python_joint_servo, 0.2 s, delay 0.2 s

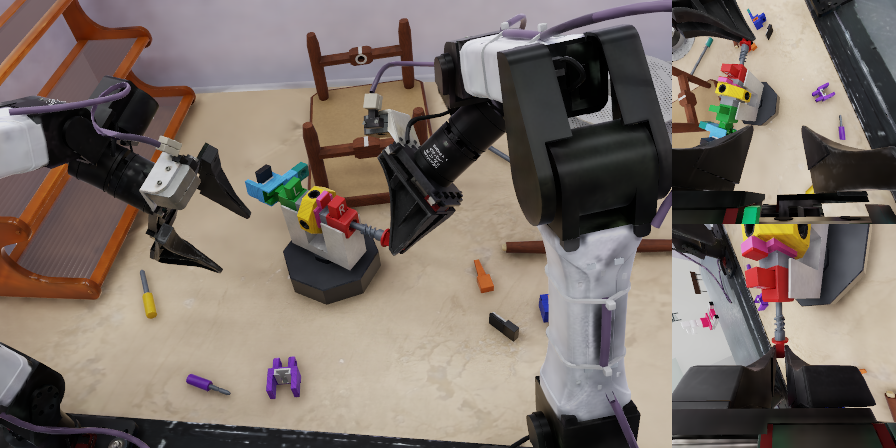R joints 16 106 78 -68 -49 -36, 244 -111 123, -28 71 -64, 65 -35 -68, 11. L joints -20 79 57 -48 55 84, 224 97 152, -12 -83 -55, -93 29 -23, 77. Camera -250 -196 701, 65 21 -73, 14 -98 -16
right.servo_j([0.280, 1.845, 1.366, -1.185, -0.863, -0.627])
right.gripper.move(0.011)
left.servo_j([-0.349, 1.379, 0.986, -0.846, 0.953, 1.469])
left.gripper.move(0.077)

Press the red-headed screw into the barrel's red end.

right.servo_j([0.290, 1.854, 1.379, -1.176, -0.863, -0.611])
right.gripper.move(0.000)
